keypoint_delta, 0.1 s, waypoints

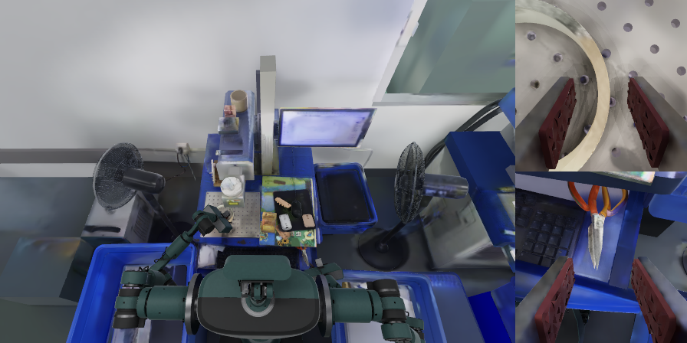R 247 1346 357, -14 79 60, 97 0 23, 33. L -183 1348 586, 35 89 29, 63 0 -78, 29. Camera 1490, -2 83 55, 100 2 0

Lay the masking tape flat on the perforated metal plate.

R500500500504500502495500499 L489451492503500498497500505
